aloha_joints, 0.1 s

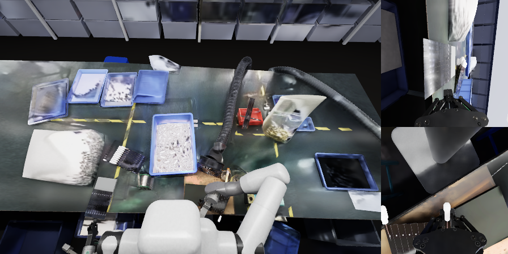R joints 89 35 -143 -121 1 17 32, 152 -116 32, -19 18 -97, 48 88 7, 10. L joints 59 3 -49 -83 -99 43 -37, 72 521 58, 92 17 -35, 35 4 94, 0. Camera 79 -34 1234, 47 0 -88, 2 -100 0
[1.029, 0.049, -0.855, -1.451, -1.731, 0.754, -0.641, 0.00, 1.550, 0.609, -2.489, -2.120, 0.026, 0.297, 0.555, 0.14]

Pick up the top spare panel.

[0.985, 0.039, -0.821, -1.328, -1.670, 0.711, -0.789, 0.00, 1.568, 0.619, -2.531, -2.138, -0.045, 0.242, 0.565, 0.00]
